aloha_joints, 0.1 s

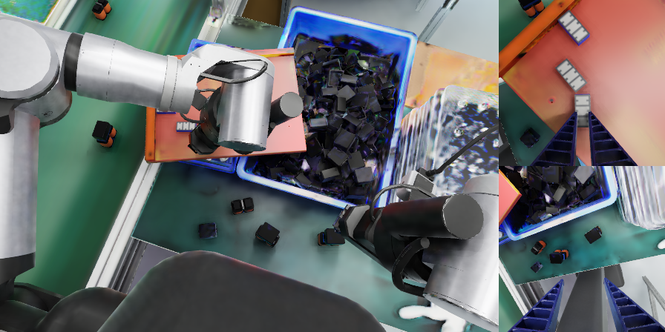R joints -85 -84 54 -140 -102 80 7, 257 -157 261, 16 14 -98, -29 -94 -18, 57. L joints -105 46 -95 -98 87 87 -56, 398 164 170, 16 40 -90, 93 -36 0, 16. Camera 143 -10 835, 30 10 -95, 30 -95 0
[-1.837, 0.812, -1.660, -1.715, 1.520, 1.524, -0.974, 0.16, -1.475, -1.465, 0.938, -2.443, -1.783, 1.399, 0.126, 0.56]

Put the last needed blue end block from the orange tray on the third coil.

[-1.839, 0.812, -1.661, -1.715, 1.519, 1.527, -0.971, 0.04, -1.475, -1.465, 0.938, -2.443, -1.783, 1.399, 0.126, 0.56]
